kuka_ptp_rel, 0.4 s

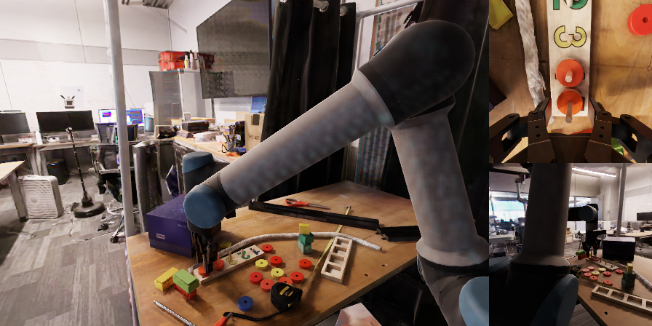R joints -331 -110 -105 -55 90 129, 562 160 46, 0 0 -100, -98 18 0, 46. Camera 48 473 471, 71 -66 -24, -68 -73 -3

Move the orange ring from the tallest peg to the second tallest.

PTP_REL {A1 0.03, A2 -0.21, A3 -0.18, A4 0.31, A5 -0.09, A6 -0.05}
GRIP(5.7)
